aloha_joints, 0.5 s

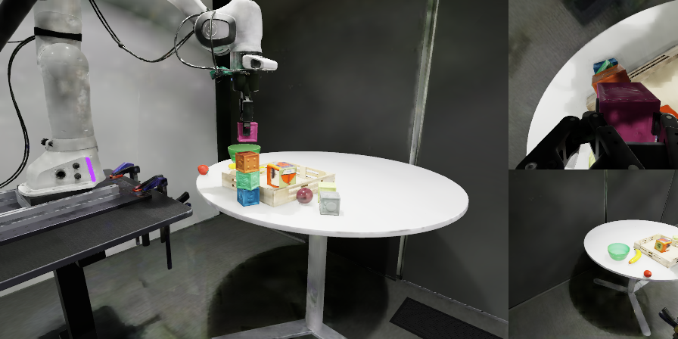R joints -9 4 -36 -133 4 135 -8, 360 -358 227, -1 1 -100, 63 78 0, 48. Camera -281 -1018 355, 69 67 -26, 70 -72 0
[-0.149, 0.071, -0.635, -2.330, 0.066, 2.365, -0.133, 0.54]

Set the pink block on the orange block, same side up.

[-0.159, 0.126, -0.628, -2.364, 0.175, 2.461, -0.226, 0.09]
